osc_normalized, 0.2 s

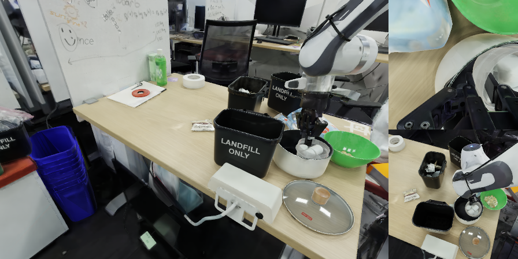R 463 -148 64, -20 14 -97, -80 55 24, 21. Camera 262 501 468, 65 -53 -54, -63 -78 1

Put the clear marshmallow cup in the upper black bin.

[-0.002, 0.003, 0.006, 0.000, -0.004, 0.004, 0.83]
